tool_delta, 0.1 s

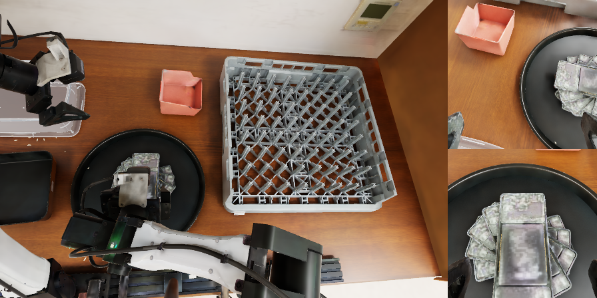R -102 644 159, -1 67 74, 100 -1 3, 93. L -233 519 328, 62 75 22, 29 4 -96, 93. Camera 760, 14 91 39, 99 -15 0

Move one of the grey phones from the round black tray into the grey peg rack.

R499500511500500500500 L500500500
